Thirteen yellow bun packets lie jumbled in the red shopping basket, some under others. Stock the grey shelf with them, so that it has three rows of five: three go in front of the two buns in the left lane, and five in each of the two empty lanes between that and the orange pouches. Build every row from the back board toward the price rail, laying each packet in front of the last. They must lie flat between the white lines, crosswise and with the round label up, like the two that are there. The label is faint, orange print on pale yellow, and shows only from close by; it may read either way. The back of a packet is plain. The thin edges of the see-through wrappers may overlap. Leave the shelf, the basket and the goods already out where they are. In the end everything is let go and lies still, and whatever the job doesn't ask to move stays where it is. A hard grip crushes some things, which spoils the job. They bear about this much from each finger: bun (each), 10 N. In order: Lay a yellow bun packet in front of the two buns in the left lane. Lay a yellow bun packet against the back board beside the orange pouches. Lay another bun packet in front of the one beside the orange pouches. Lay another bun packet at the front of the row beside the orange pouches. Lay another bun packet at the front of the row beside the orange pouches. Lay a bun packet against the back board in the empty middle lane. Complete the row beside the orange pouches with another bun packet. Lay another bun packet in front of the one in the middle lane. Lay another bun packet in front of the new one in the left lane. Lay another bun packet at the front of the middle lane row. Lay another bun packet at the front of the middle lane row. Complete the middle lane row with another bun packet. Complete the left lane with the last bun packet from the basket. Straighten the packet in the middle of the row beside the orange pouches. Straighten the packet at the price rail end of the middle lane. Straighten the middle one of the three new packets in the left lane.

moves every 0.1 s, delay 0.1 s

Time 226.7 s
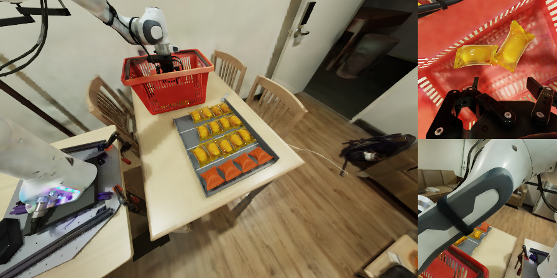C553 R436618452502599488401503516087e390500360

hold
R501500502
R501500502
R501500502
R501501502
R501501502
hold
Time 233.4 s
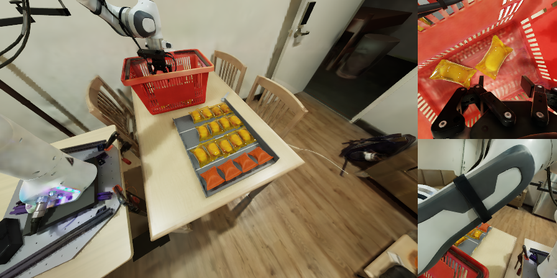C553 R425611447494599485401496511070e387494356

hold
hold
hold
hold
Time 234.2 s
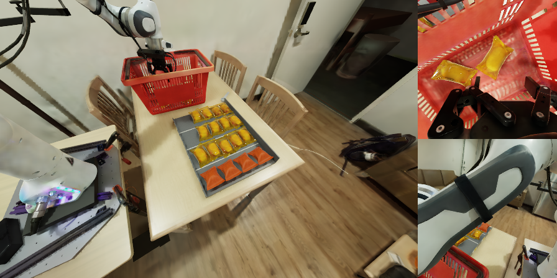C553 R425611447495599484401497511082e387494355

R511545510488528506494
R513555516485534507500
R513561518484534506500
R511565519484532505500
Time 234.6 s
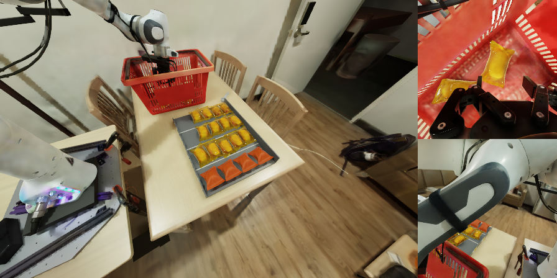C553 R427619444487596477406496534075e391501360

R505559515488524503500
R499552512492516502500
R495539509495509501500
R493528506497506501500
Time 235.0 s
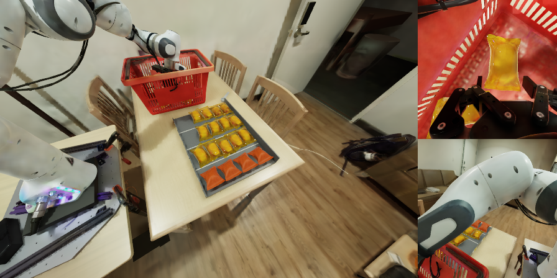C553 R430637445477592469418499558075e397521369

R492521505498504501500
R491519504499503501500
R493515505500503501500
R494512507
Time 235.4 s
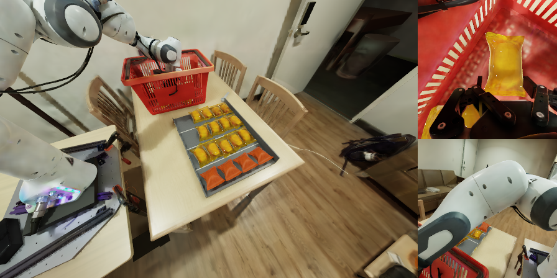C553 R429643444476591467419500559075e397525370

R497509506500503500476
R499507505500503500476
R499506505500503500480
R499506505500503500490
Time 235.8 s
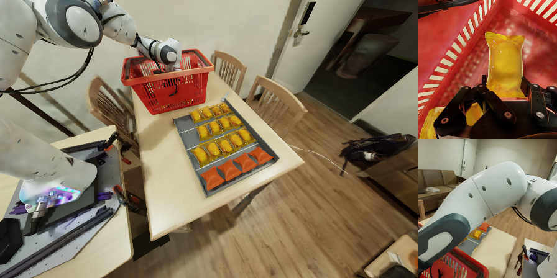C553 R429644444475591467419500559062e397525370

R501499508
R503492510
R506474514500502500500
R507458516500500501500
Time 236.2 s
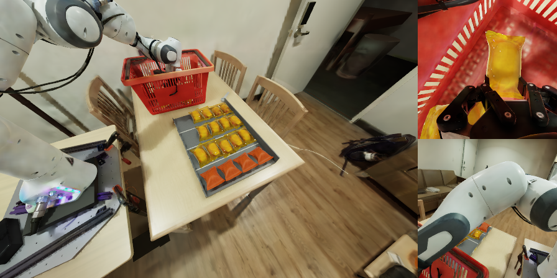C553 R429642445476592468419500559052e397525370

R505436513500496501500
R503419509501492500500
R502408504501487500500
R500403500501485499500
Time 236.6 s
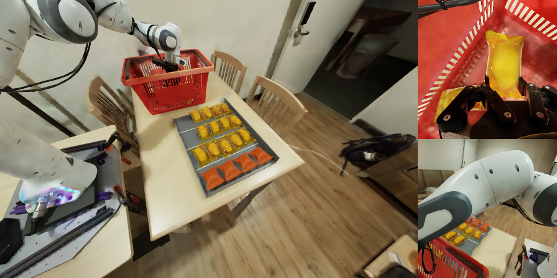C553 R432625449477592469417498556052e397521368

R498403498501483499500
R496405497500483499500
R496435497500487499500
R496465498499492500500
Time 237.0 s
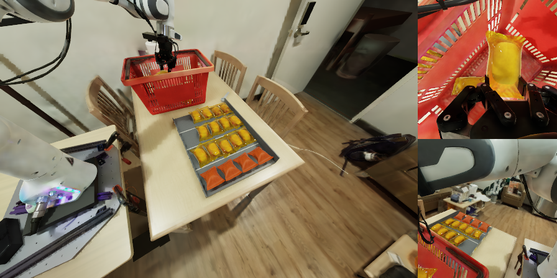C553 R432599449482593468411498545052e394510364

R497491499498495500500
R498505499497497500500
R499508500498497500500
R498507501498498500500
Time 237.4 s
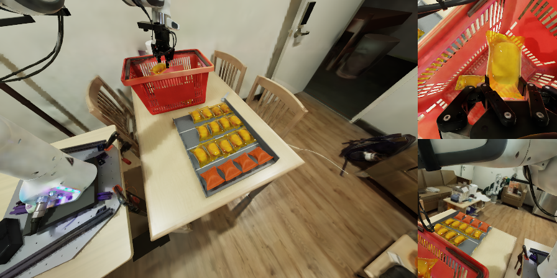C553 R432589449484593468408498540052e393506363

R498505501
R500502502
R502499502
R503498502
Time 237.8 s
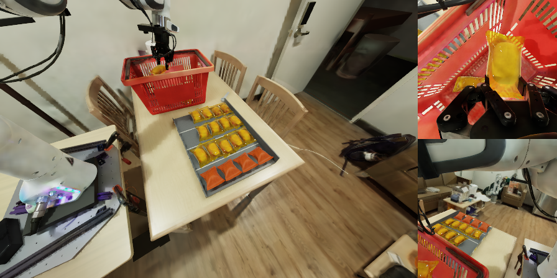C553 R431591448484593466408499539052e393507363

R502498502
hold
hold
hold
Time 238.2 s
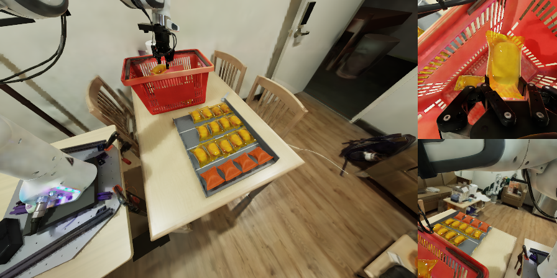C553 R432590449485593466408499539052e393508364

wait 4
R499492500503499501500
R499484500506498500500
R500467501512495499500
R499452500518493499500
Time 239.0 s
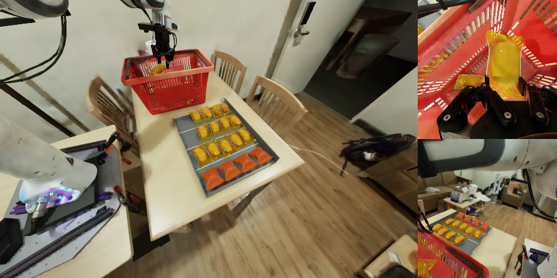C553 R432590449486593467407499538052e393508364

R503438483524489499500
R506431465527485499500
R514444438525484501500
R518460417522483503500
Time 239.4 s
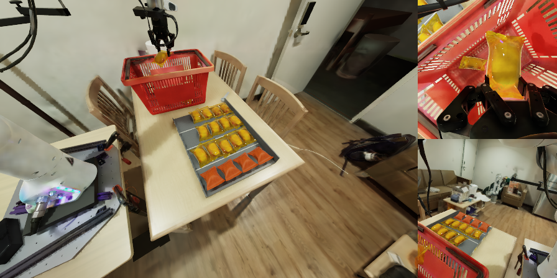C553 R438572451493599487403496524052e389492352

R521485404520483504500
R521504402519483505500
R519523406522483505500
R517534412525483505500
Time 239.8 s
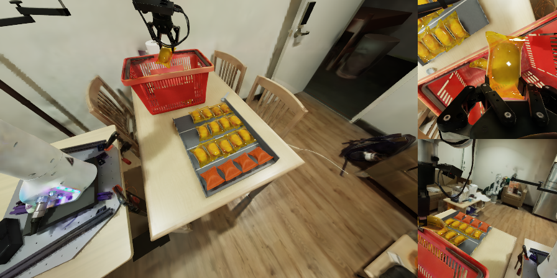C553 R450564429490599504401490506052e386476330

R515546421529484505500
R514554428532485505500
R511559438533487504500
R505546456526491501500
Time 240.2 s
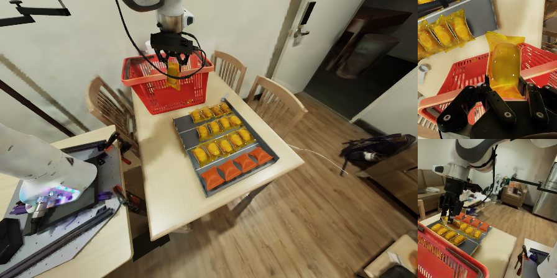C553 R458577407479593529403483484052e385471318

R506546461525492500500
R503532477518495499500
R508541473522494500500
R507533479517496499500
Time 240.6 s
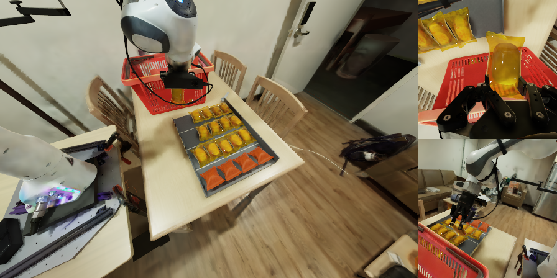C553 R462589396473583549405486472052e390472316

R511544470522495501500
R514554465526494501500
R517563460530493501500
R516567468525495501500
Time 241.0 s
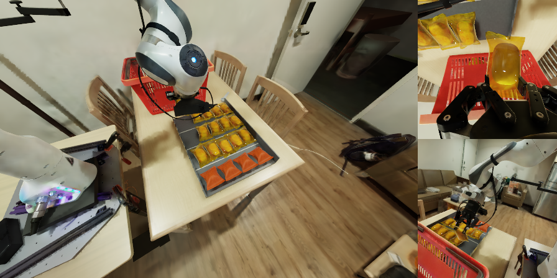C553 R465601387469570564408493463052e399477319

R514566480518497500500
R508554497511499500500
R502541509506499500500
R499528514503500500500
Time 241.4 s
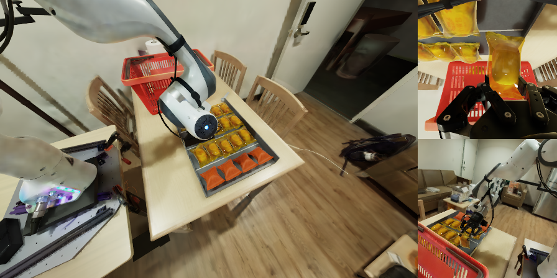C553 R469617378466558574409499459052e415487322

R498520512
R499511508e508506496
R499507504e505502494
R500505501
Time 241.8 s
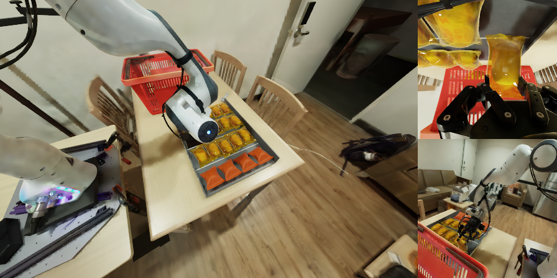C553 R468624381464556575410500457052e419493325

R500505499
R501506496
R502506493
R504507488
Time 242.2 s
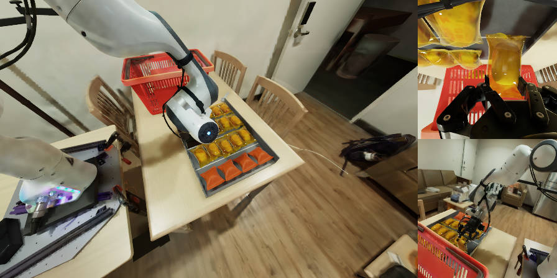C553 R468624381464556575410500457052e420493324

R506507485
R506509481498501499500
R507511478497500499500
R507514475495500498500
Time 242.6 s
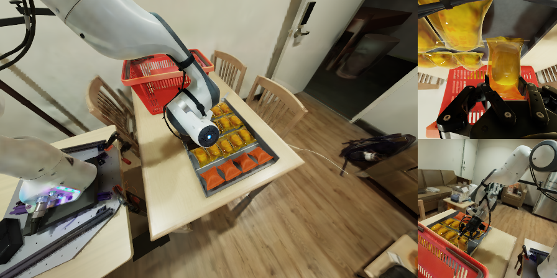C553 R470625378466556576409501459052e421493323

R508517473493500498500
R509521472491500497500
R509525472489499496500e506504495
R509528474487499495500e505504497
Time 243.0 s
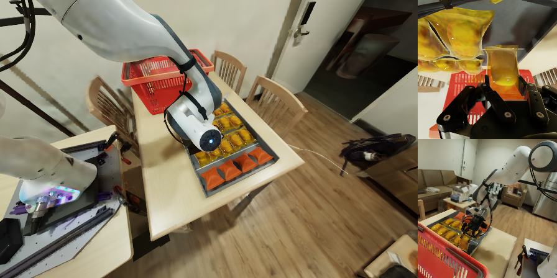C553 R473626372467559574409501459052e422493321

R508531476486500495500
R503527484489500497500
R499521491492500499500
R496516496494500500500
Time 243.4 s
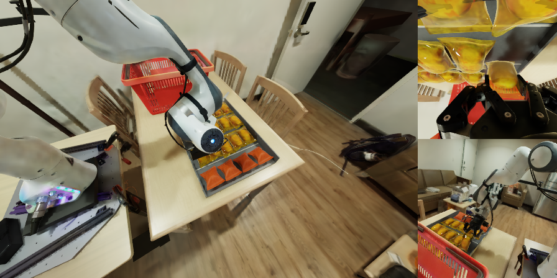C553 R476630366470566569409502459052e422493320

R494513498495500501500
R493512499496500501500
R492511500496500501500
R492509501497500502500
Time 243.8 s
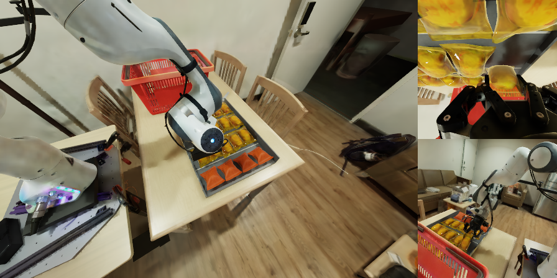C553 R477633365471568567409502459052e423494321

R493505500
R496500499
R500495497
R502493497
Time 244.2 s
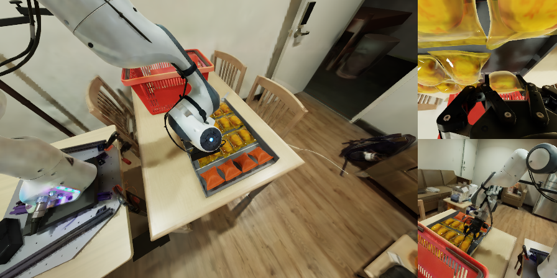C553 R475636366470570565409500458052e423495322

R502493497
R502493498
R502493498
R501493499
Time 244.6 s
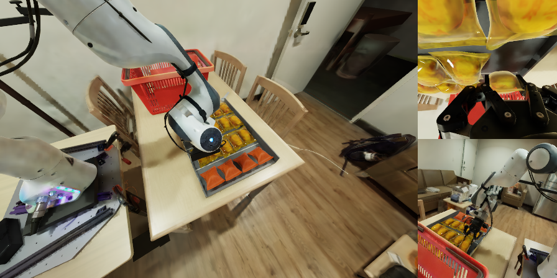C553 R475636366470570565409500459052e423495321

R499495499
R498497500
R496499500
R496500500
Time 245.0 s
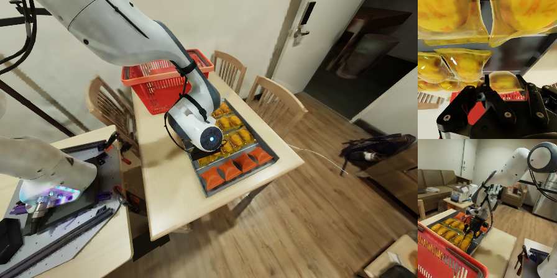C553 R476635365471570565409500459052e423494321

R497500500
hold
hold
hold
